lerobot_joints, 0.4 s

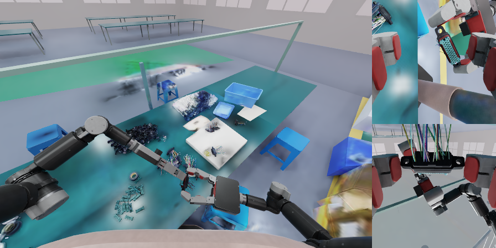R joints -88 93 -93 52 100 -76 -128, 327 -10 296, 24 97 4, -97 24 4, 86. L joints -126 -86 134 -80 -68 77 -2, 370 28 312, -15 -72 -68, -63 -46 62, 106. Torso joints 243. Base. Camera 80 -2 953, 71 -1 -70, 0 -100 2
{"right_j1.pos": -88.4, "right_j2.pos": 93.0, "right_j3.pos": -92.7, "right_j4.pos": 52.1, "right_j5.pos": 99.6, "right_j6.pos": -76.0, "right_j7.pos": -127.6, "right_grip.pos": 81, "left_j1.pos": -126.0, "left_j2.pos": -85.5, "left_j3.pos": 134.0, "left_j4.pos": -80.0, "left_j5.pos": -67.6, "left_j6.pos": 77.4, "left_j7.pos": -2.3, "left_grip.pos": 100, "t1.pos": 242.6, "forward.pos": 0.0, "left.pos": 0.0, "turn_left.pos": 0.0}

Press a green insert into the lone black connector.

{"right_j1.pos": -88.4, "right_j2.pos": 93.0, "right_j3.pos": -92.7, "right_j4.pos": 52.1, "right_j5.pos": 99.6, "right_j6.pos": -76.0, "right_j7.pos": -127.7, "right_grip.pos": 77, "left_j1.pos": -127.8, "left_j2.pos": -86.7, "left_j3.pos": 133.6, "left_j4.pos": -75.5, "left_j5.pos": -68.3, "left_j6.pos": 77.3, "left_j7.pos": 9.6, "left_grip.pos": 100, "t1.pos": 242.6, "forward.pos": 0.0, "left.pos": 0.2, "turn_left.pos": 0.0}
